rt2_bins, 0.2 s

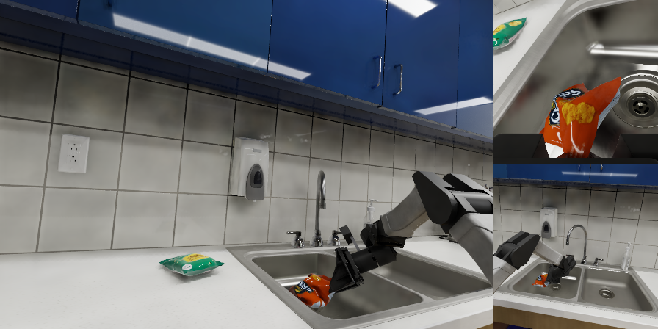R 495 -102 -23, 56 65 -52, 46 -76 -45, 21. Camera -48 440 281, 91 -40 5, -40 -91 8

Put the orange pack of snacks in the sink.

0 128 128 109 129 129 129 192
